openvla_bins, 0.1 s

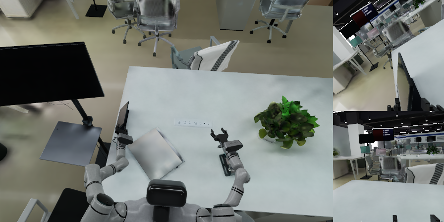R 321 126 1238, -22 -64 73, 98 -15 17, 64. L -315 115 1384, -15 -63 76, 81 36 46, 44. Camera 1321, 3 -56 -83

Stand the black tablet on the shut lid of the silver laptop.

128 128 128 128 128 128 255 129 125 130 128 128 128 143
